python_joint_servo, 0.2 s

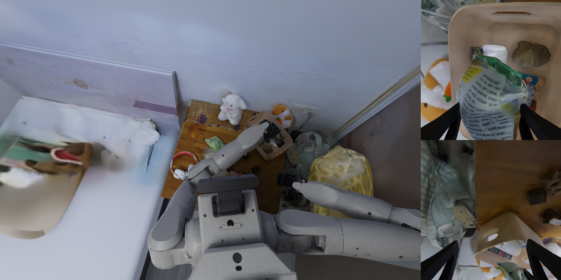R joints -42 -108 85 149 61 8 52, 247 -367 214, 33 -9 -94, 26 97 0, 76. L joints 42 -10 -59 -72 -55 2 77, 523 -353 188, 15 -41 -90, -47 77 -43, 60. Camera 38 54 1375, 38 -2 -92, -10 -100 -2
right.servo_j([-0.734, -1.887, 1.479, 2.603, 1.062, 0.137, 0.904])
right.gripper.move(0.076)
left.servo_j([0.737, -0.183, -1.036, -1.264, -0.958, 0.037, 1.336])
left.gripper.move(0.060)

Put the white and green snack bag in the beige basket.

right.gripper.move(0.077)
left.servo_j([0.730, -0.179, -1.041, -1.255, -0.958, 0.036, 1.329])
left.gripper.move(0.055)
